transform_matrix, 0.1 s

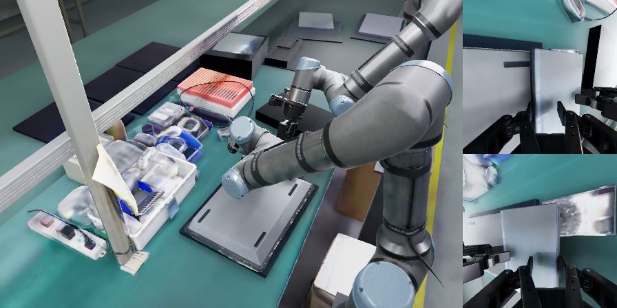R 410 -156 89, 6 49 -87, -11 -86 -49, 49. L 422 -48 89, -7 -56 -83, -9 -82 56, 48. Camera 108 835 936, 35 -67 -66, -89 -45 -1
right matrix: 0.992 -0.111 0.058 0.410 -0.125 -0.863 0.490 -0.156 -0.005 -0.494 -0.870 0.089; gripper: 0.049
left matrix: 0.993 -0.094 -0.069 0.422 -0.117 -0.821 -0.559 -0.048 -0.004 0.563 -0.826 0.089; gripper: 0.048

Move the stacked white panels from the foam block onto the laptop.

right matrix: 0.994 -0.096 0.056 0.410 -0.111 -0.859 0.499 -0.130 0.000 -0.502 -0.865 0.092
left matrix: 0.994 -0.091 -0.062 0.420 -0.111 -0.817 -0.566 -0.025 0.001 0.569 -0.822 0.093; gripper: 0.049
